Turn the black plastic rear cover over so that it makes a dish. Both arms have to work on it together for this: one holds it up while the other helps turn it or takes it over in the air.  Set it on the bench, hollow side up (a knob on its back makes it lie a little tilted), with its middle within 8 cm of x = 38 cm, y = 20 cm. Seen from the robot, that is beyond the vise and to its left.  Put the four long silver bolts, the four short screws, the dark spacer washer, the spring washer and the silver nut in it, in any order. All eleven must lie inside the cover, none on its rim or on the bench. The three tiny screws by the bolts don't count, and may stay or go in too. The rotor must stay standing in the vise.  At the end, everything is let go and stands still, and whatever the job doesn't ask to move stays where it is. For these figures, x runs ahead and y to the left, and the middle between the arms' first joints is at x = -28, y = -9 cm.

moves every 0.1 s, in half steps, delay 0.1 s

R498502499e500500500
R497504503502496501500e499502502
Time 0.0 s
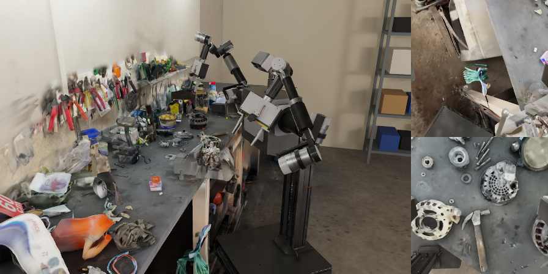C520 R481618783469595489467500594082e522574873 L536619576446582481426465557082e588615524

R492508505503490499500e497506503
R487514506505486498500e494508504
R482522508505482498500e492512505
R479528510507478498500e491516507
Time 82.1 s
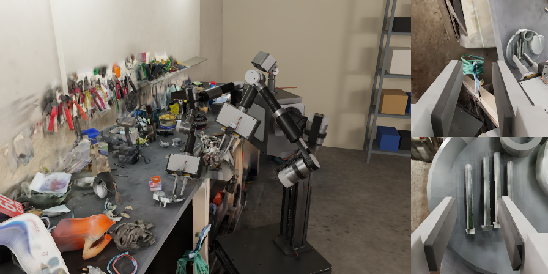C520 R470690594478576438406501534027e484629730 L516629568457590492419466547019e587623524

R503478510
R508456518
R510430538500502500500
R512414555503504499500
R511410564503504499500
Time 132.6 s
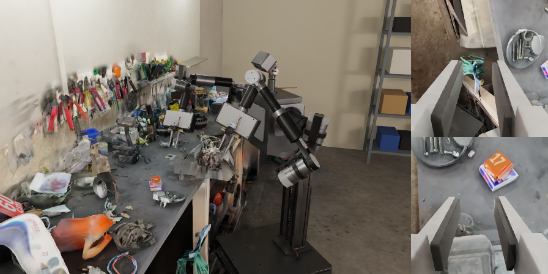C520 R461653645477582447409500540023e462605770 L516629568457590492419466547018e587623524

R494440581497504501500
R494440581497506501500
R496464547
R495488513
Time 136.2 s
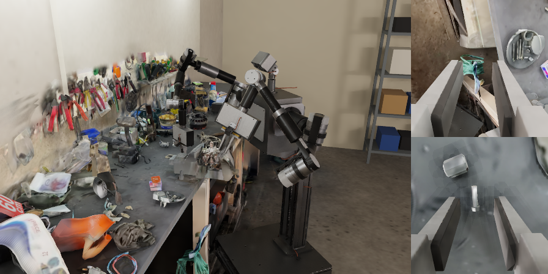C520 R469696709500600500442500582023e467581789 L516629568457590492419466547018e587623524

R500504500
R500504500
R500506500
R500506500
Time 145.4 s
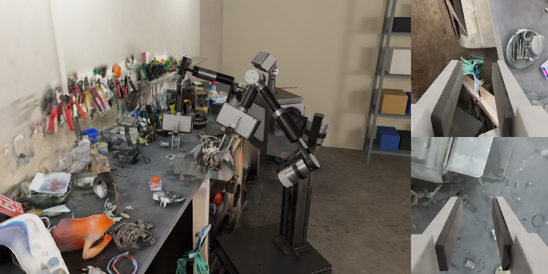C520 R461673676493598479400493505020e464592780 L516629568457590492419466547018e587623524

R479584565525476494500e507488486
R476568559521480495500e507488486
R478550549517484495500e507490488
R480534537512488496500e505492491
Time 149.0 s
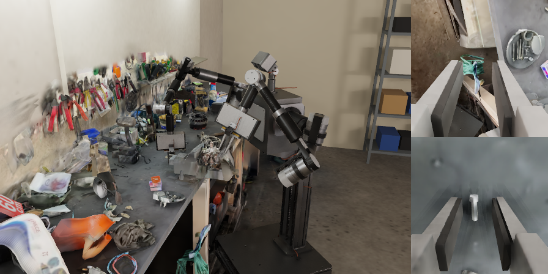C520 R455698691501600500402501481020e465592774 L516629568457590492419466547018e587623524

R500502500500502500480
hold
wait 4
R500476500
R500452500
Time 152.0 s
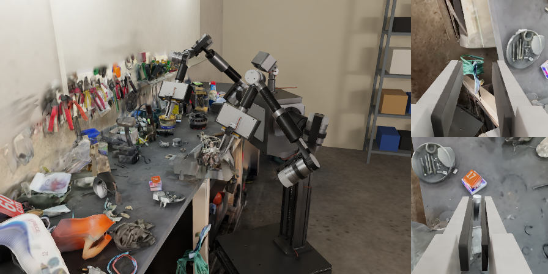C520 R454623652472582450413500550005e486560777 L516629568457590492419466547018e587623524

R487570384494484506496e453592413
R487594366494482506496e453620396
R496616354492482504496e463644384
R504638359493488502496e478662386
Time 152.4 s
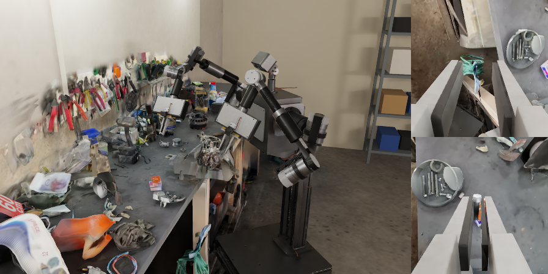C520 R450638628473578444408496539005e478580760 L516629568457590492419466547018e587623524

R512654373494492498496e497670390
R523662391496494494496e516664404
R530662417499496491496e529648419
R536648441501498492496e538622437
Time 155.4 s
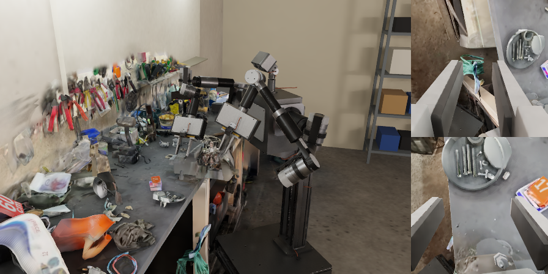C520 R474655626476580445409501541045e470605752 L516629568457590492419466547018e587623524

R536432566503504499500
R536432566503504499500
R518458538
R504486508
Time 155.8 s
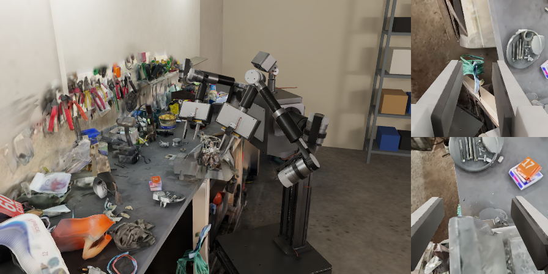C520 R482641639476582448410501544045e469596760 L516629568457590492419466547018e587623524

hold
hold
R492506510501500503500e497496509
R468520542507500505500e492484533
R439540586516502508500e486472567
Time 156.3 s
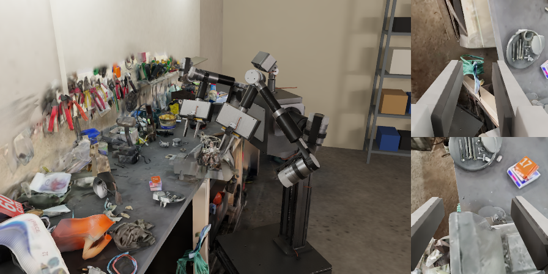C520 R481642641475582449410500544045e468594763 L516629568457590492419466547018e587623524

R411554634524506511500e486458597
R395568677531508509500e488450626
R394578717535510504500e498448651
R405582750535516498500e511448668
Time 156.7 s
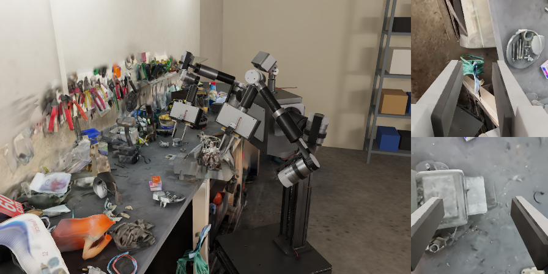C520 R463655672468589466412486545045e466586784 L516629568457590492419466547018e587623524

R431584771532520488500e527456678
R468582776528522481500e541466679
R506578764524522475500e553478670
R540572734517522470500e558492655
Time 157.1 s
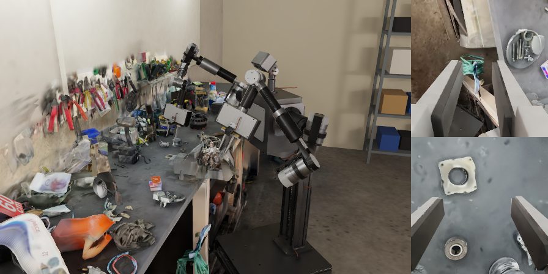C520 R453673727476597491416484552045e472577819 L516629568457590492419466547018e587623524

R564564693509520469500e559504636
R572552647504518472500e556510610
R563538602502514477500e543510580
R540522555500508487500e526508546
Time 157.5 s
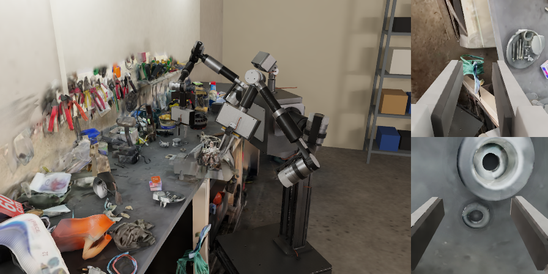C520 R466686765497600500422497563045e483577845 L516629568457590492419466547018e587623524

R516508521e511504517
R503500503
hold
hold
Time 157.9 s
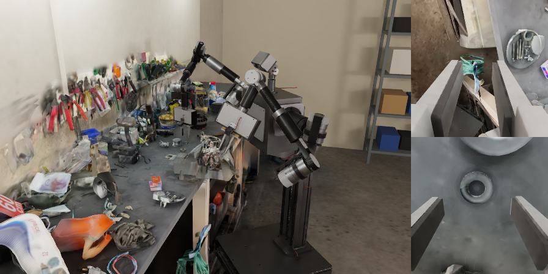C520 R469687769500600500423500564045e485578849 L516629568457590492419466547018e587623524

hold
R500508500
R500516500
R500520500
R500520500
R500516500
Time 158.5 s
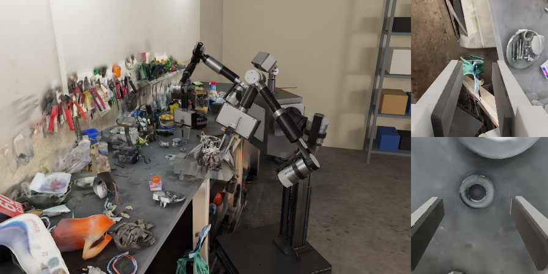C520 R469690769500600499424500564045e485579849 L516629568457590492419466547018e587623524

R500510500
R500510500
R502512501
R502512501
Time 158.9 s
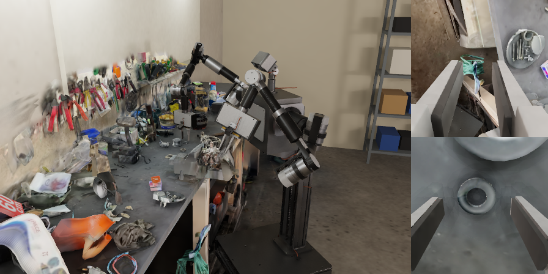C520 R469692769500600499424500565045e484580848 L516629568457590492419466547018e587623524

R500510500
R500510500
R500510500
R500508500e499492491
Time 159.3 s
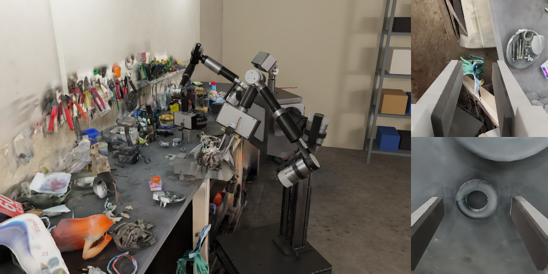C520 R469695769500600500424500564045e483580848 L516629568457590492419466547018e587623524

R500506500e501490492
R499506502
R500506500
R500506500
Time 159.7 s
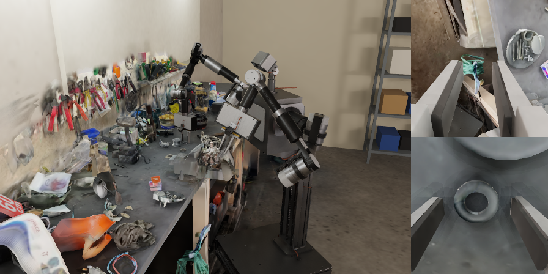C520 R469696769500600500424500565045e482579847 L516629568457590492419466547018e587623524

R500506500
R500504500
R502504501
R500506500
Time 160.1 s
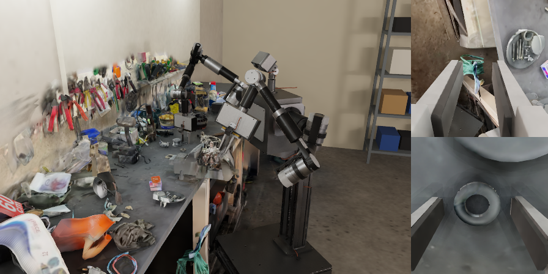C520 R469697769500600500424500564045e482580846 L516629568457590492419466547018e587623524

R500506500
R500504500
R500504500
R500504500e501490492
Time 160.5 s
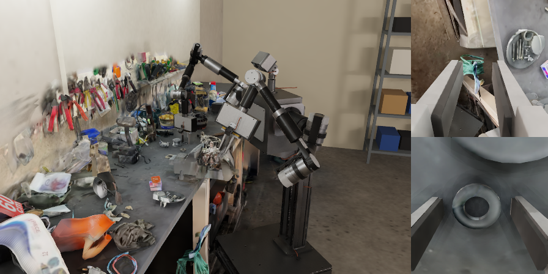C520 R469698769500600500424500564045e482580846 L516629568457590492419466547018e587623524

R500506500e501490492
hold
hold
hold
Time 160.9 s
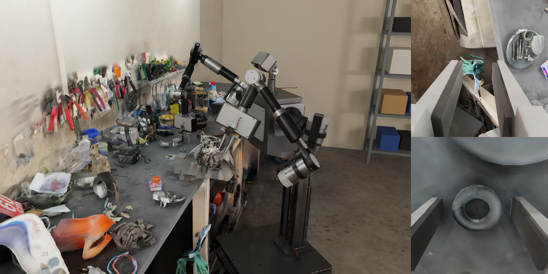C520 R469698769500600500424500565045e482579845 L516629568457590492419466547018e587623524

R500498500
R502496501
hold
R500500500500500500473
R500500500500500500473
R500500500500500500488
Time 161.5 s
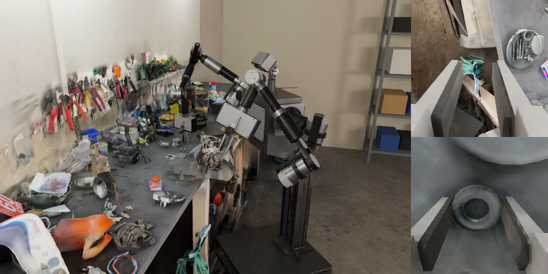C520 R469698769500600500424500565031e482578845 L516629568457590492419466547018e587623524

R500500500500500500488
R500500500500500500488
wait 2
R500476500
R500452500
R494424481494498506490
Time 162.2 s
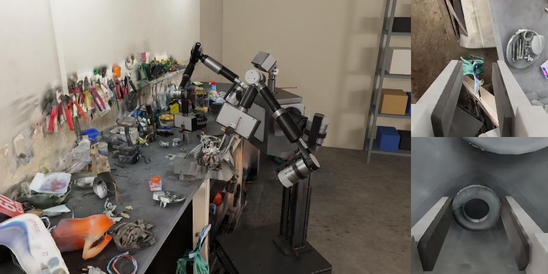C520 R470696769501600500424500564031e483577846 L516629568457590492419466547018e587623524

R492406463486494510490
R491408442483492511490
R489418426485492512490
R490428416485492512490
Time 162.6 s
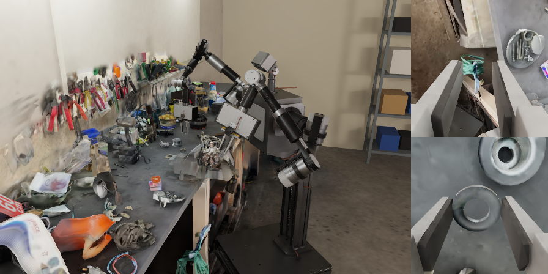C520 R468678760495599491421501561031e489573849 L516629568457590492419466547018e587623524

R488434410485492512490
R489438409486492510490
R489440409486492510490
R489440407485492512490
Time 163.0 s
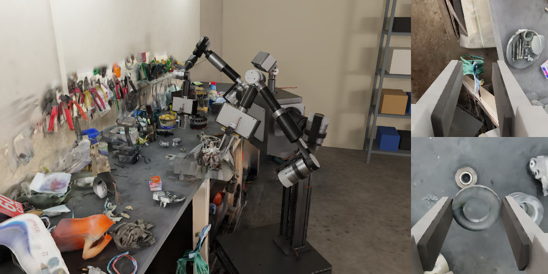C520 R466664742488597480417501556031e488568841 L516629568457590492419466547018e587623524

R491440407485492512490
R491440407486492510490
R489440407486492510490
R494464447492494505490
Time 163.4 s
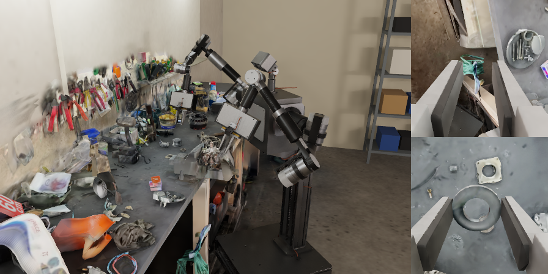C520 R463651722482593468414501552031e487564833 L516629568457590492419466547018e587623524

R500490487
Re507492498
Re507492498
hold
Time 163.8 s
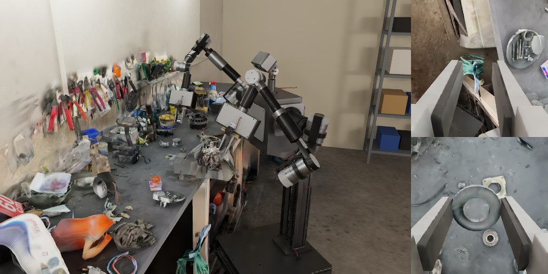C520 R463649718481592466414501550031e487563830 L516629568457590492419466547018e587623524

hold
R493500489499500502490e497498490
R477500464498498506490e484502469
R458500427498494512490e467508439
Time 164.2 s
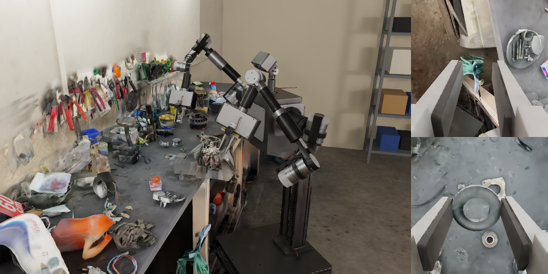C520 R462648716480592465413500550031e486563827 L516629568457590492419466547018e587623524

R445502388496490516490e453518406
R443508352492486516490e443532381
R448518321490484516490e440550361
R459528296488484515490e443570341
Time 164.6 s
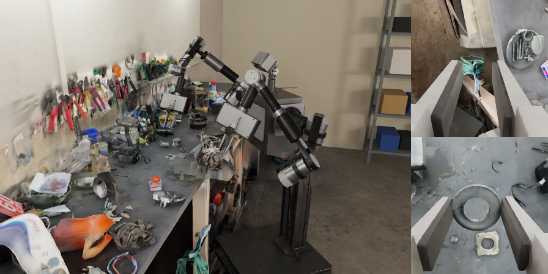C520 R449648690472587459410491543031e477568808 L516629568457590492419466547018e587623524

R478540279485484512490e451590331
R499552274482484508490e465610328
R522564276482486504490e483624330
R541576289483490500490e504632336
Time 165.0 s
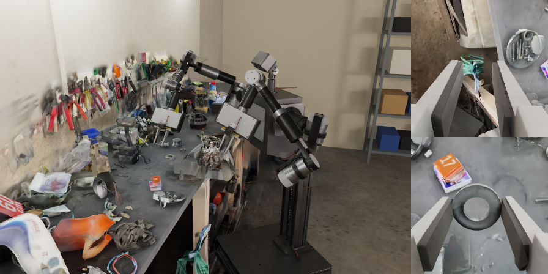C520 R444656645469578446407487535031e468588774 L516629568457590492419466547018e587623524

R555584309482494496490e525634349
R566588335486496493490e542628368
R571590362489498490490e552618385
R572584390491500488490e558600406
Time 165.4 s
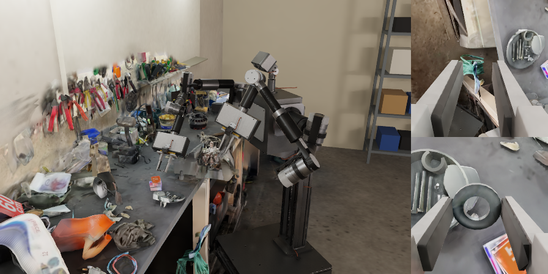C520 R453672607472572436406493533031e473613745 L516629568457590492419466547018e587623524

R564574419495502490490e555578426
R553558443496502492490e546556449
R533534467e527532472
R516512487e510512489
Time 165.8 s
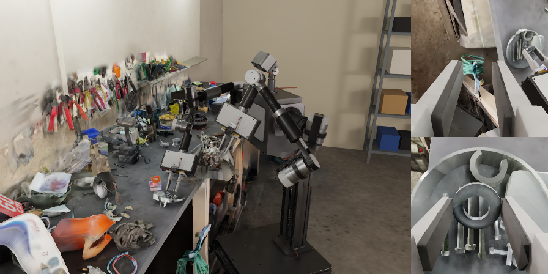C520 R464686592476571434406500534031e482629731 L516629568457590492419466547018e587623524

R506502496
hold
hold
hold
R500498500500498500514
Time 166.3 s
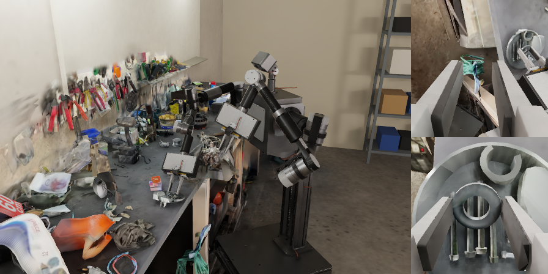C520 R465687591476571434406501535031e484630730 L516629568457590492419466547018e587623524

R500500500500500500514
R500500500500500500506
hold
hold
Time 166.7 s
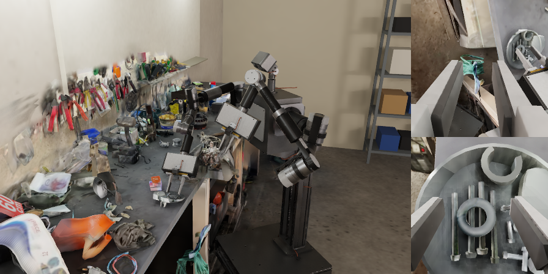C520 R465687591476571434406501534044e484630730 L516629568457590492419466547018e587623524

hold
R503478510
R506456517
R505436538
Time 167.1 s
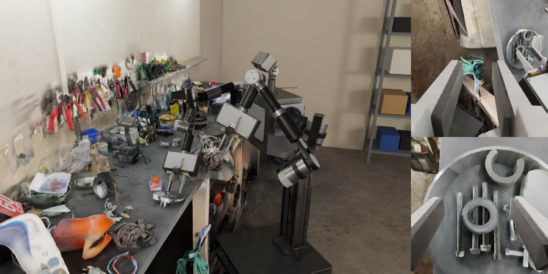C520 R466684592477571434406500534044e482628732 L516629568457590492419466547018e587623524

R505428557503500499500
R499426568
R501428568502500501500
R499432572504500499500
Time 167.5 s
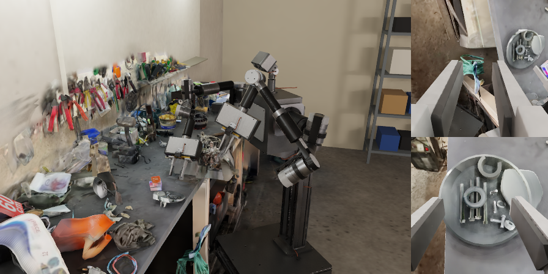C520 R468670603477572435406501534044e474619741 L516629568457590492419466547018e587623524

R499432574e466466558
R499432574e469468561
R501434575503500499500
R501434575
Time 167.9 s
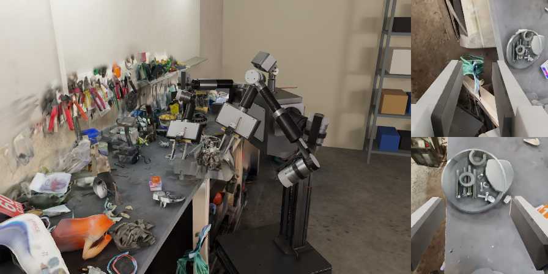C520 R469657619478574436406501533044e468611753 L516629568457590492419466547018e587623524

R499432572502500501500
R499434574503500499500
R501434575
R501434573503500499500
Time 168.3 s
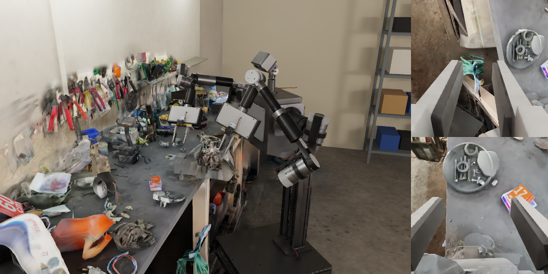C520 R470643634479576438406501533044e464603765 L516629568457590492419466547018e587623524

R501434573
R499458542
R498486512
hold
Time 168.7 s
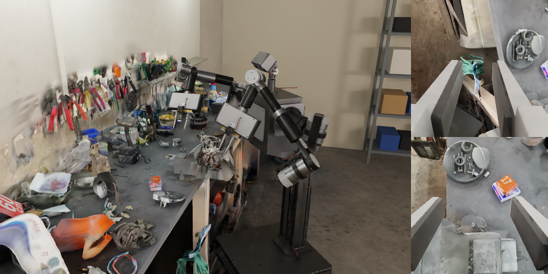C520 R470632646479576439406501534044e463597775 L516629568457590492419466547018e587623524

hold
hold
hold
hold
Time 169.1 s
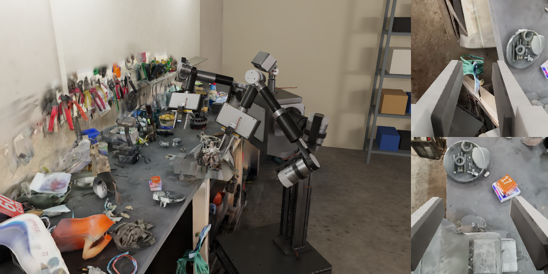C520 R470632646479576439406501534044e463597775 L516629568457590492419466547018e587623524

hold
hold
hold
hold
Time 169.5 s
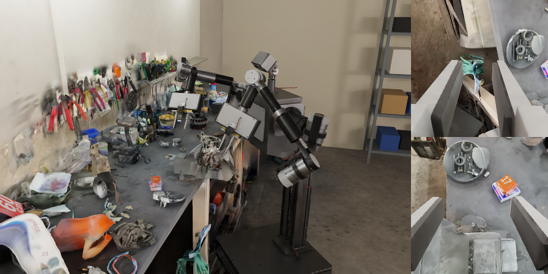C520 R470632646479576439406501534044e463597775 L516629568457590492419466547018e587623524

hold
hold
hold
hold
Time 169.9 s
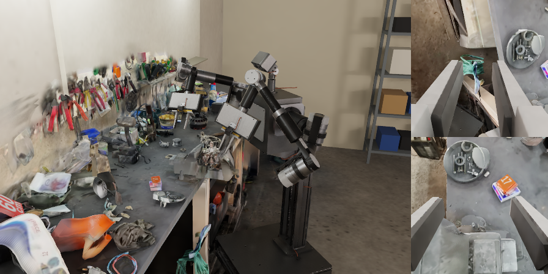C520 R470632646479576439406501534044e463597775 L516629568457590492419466547018e587623524

done
